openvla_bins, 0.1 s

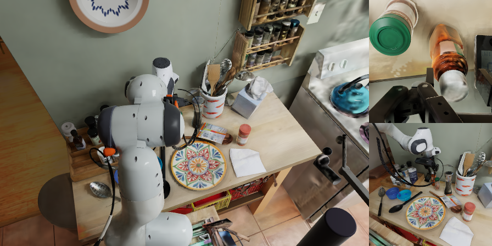R -105 -77 1316, -4 46 89, -98 14 -12, 51. Camera 1126, 0 -61 -79

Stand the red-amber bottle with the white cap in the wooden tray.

128 128 129 129 128 128 43
